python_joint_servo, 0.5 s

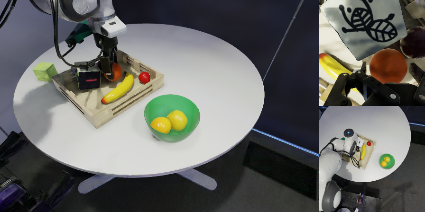R joints 12 45 -9 -101 11 146 55, 656 30 38, 1 0 -100, 85 53 1, 88. Camera 246 -438 444, 60 38 -70, 54 -84 1
arm.servo_j([0.204, 0.790, -0.159, -1.761, 0.199, 2.546, 0.954])
arm.gripper.move(0.088)

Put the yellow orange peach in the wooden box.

arm.servo_j([0.204, 0.785, -0.160, -1.762, 0.198, 2.530, 0.962])
